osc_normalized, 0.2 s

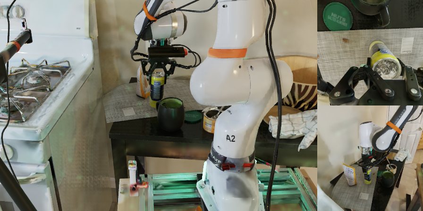R 524 189 128, 1 6 -100, -14 99 6, 58. Camera -788 235 760, 87 -3 -49, -4 -100 0

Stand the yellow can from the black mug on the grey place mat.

[-0.002, 0.000, -0.033, -0.009, 0.004, 0.001, 0.59]
